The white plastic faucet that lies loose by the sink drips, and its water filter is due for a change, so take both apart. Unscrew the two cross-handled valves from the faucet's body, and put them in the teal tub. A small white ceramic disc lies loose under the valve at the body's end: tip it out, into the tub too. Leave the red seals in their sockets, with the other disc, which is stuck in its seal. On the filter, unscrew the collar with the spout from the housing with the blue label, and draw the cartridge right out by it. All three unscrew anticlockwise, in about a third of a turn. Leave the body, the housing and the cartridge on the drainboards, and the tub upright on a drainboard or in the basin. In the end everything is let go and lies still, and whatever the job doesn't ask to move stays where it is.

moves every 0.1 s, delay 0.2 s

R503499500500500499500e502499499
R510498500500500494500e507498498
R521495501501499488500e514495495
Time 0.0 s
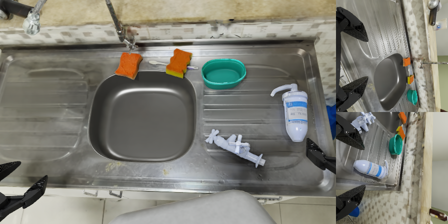C567 R584681313478557579597501526093e571672195 L392683291534557574592497460093e423664181

R529491502501498482500e522492492
R537486502501497477500e530489491
R540479504501495472500e536485490
R540473507501493468500e540480490
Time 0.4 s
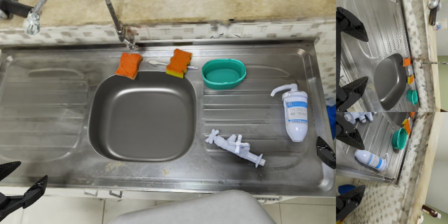C567 R593678314488559580594481528093e577670193 L392683291534557574592497460093e423664181

R535466512502490464500e544475491
R527460516502487461500e546470492
R515457519502484459500e548464496
R500455524502480458500e549459500
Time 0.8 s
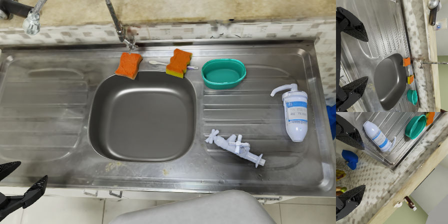C567 R608665319506555583570438536093e594661191 L392683291534557574592497460093e423664181

R483460526501476457500e548455506
R466466527500472456500e546451512
R450478525499469456500e542449519
R437491521498466457500e538447525
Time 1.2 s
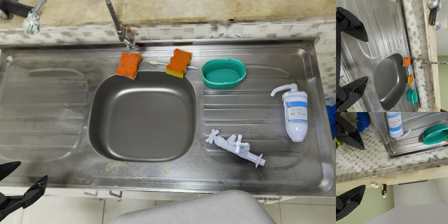C567 R602645331508543590497410544093e615642194 L392683291534557574592497460093e423664181

R428508512496463459500e533446531
R425523503495462460500e527447537
R427537492494461461500e520450543
R432548481492460463500e513454547
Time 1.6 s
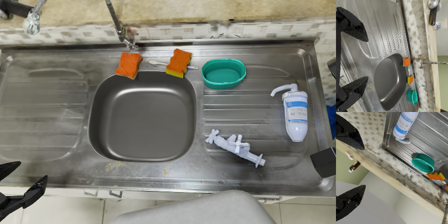C567 R572646335487545588428435523093e628621206 L392683291534557574592497460093e423664181

R443554472491461465500e507458550
R455557466491462467500e501462551
R465558461491464469500e495468552
R478555460491466471500e491472551
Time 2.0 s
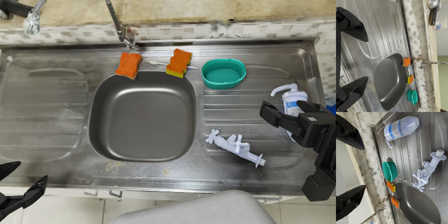C567 R550665325470563572405476482093e632605223 L392683291534557574592497460093e423664181

R489551461491468473500e487477548
R497544466492471476500e485483545
R502536470493475478500e484488540
R505529476495478481500e483491535
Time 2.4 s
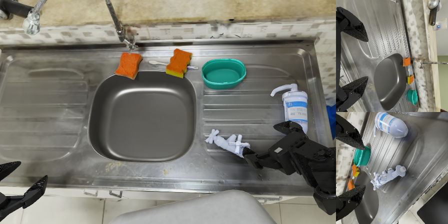C567 R543687309471583549422509439093e627594243 L392683291534557574592497460093e423664181

R505523482496481485500e485493529
R506518486497485488500e487495523
R505512491498490491500e490498517
R503507495498494495500e494499510
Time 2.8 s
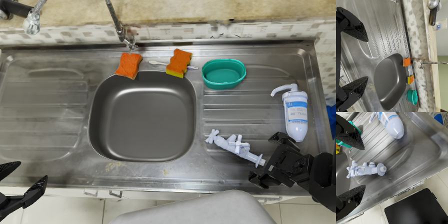C567 R546698299481591536448522418093e621590256 L392683291534557574592497460093e423664181

R501502499499498498500e497500504
hold
hold
hold
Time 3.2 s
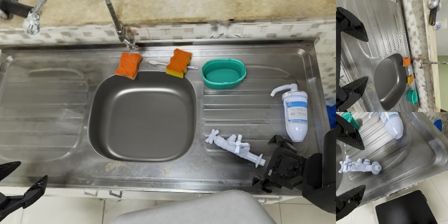C567 R547701297485593533456524414093e618590260 L392683291534557574592497460093e423664181

hold
R496513505500499500460
R491526510500499500460
R493530508499500499460
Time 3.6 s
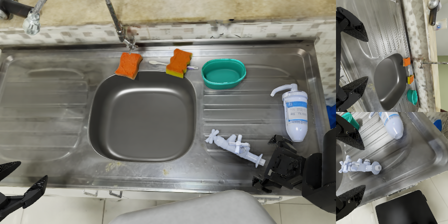C567 R546702299485593534456524414088e617591262 L392683291534557574592497460093e423664181

R496528506499500499475
R498520505500500500490
R499514502
R500507500499500500460
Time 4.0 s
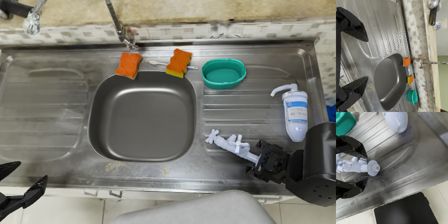C567 R544711302485593534456525413049e612595268 L392683291534557574592497460093e423664181

R500503499499500500460
R500501499500500500463
R500501499500500500477
R500501499500500500477
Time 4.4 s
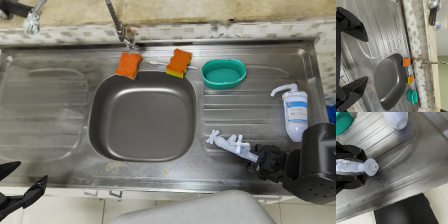C567 R544714303485593533456524413024e612596269 L392683291534557574592497460093e423664181

R500501499500500500477
R500493499
R500486499
R500473501
R499463503
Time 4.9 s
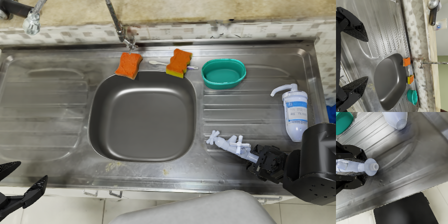C567 R544713302486593533456524413024e612595268 L392683291534557574592497460093e423664181

R498474505
R498489506
R499498502
R499498501
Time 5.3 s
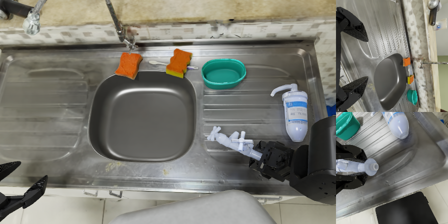C567 R544703302486593533456524413024e614590266 L392683291534557574592497460093e423664181

R499498501
R499498502
R500498502
hold
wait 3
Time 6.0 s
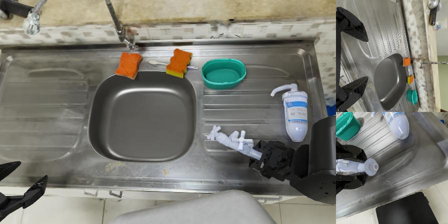C567 R544703302485593533456524413024e613590266 L392683291534557574592497460093e423664181

R497502506502496497490e494501508
R487505523508486492490e479506525
R466508540514475488490e461515542
R441506545518471489490e449524548
R426503536517474494490e448529541
R441501520511483498490e463523525
